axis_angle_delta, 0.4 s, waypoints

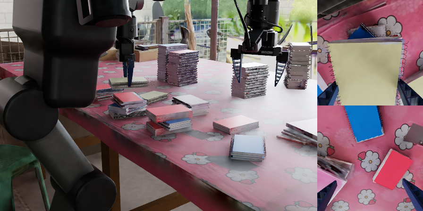R 436 -308 181, 1 0 -100, -44 90 0, 101. L 249 119 130, -1 0 -100, 37 93 0, 80. Camera -411 -993 411, 56 78 -28, 81 -58 0

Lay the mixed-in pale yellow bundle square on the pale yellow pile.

right position: -2.4 2.6 -0.9; rotation: -0.04 0.06 -1.00 6.3; gripper: 10.1
left position: 9.2 5.9 -0.5; rotation: 0.00 -0.02 1.00 18.2; gripper: 6.2
